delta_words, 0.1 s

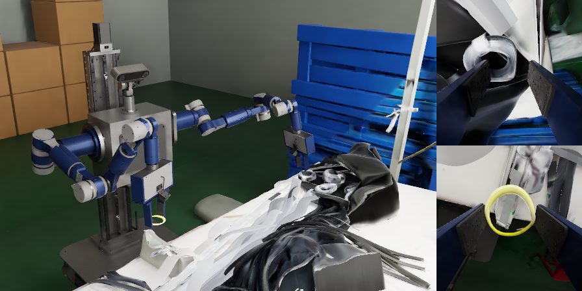R -199 704 1262, 0 100 0, -49 0 -87, 59. L 385 794 1906, 21 97 10, -51 3 86, 44. Base. Camera 869, 0 34 94, 100 0 0

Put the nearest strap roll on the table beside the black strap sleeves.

R right 0 tipaway 0 close 5 L right 1 down 9 away 1 tipnear 1 ccw 3 tipright 1 close 1 B500500500
